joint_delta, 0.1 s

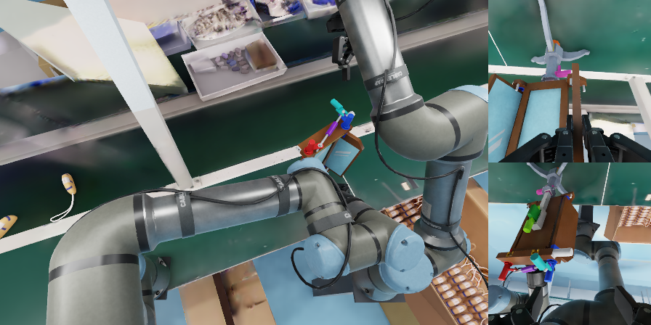R joints -64 -123 -24 -171 104 1, 421 -254 493, -74 -11 -66, 26 -95 -14, 88. L joints -165 -105 -87 -88 136 76, 202 -137 302, 64 31 -70, -43 90 1, 15. Camera -80 39 1008, 46 1 -89, -1 -100 -2

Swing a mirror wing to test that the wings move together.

L496561399653509655499
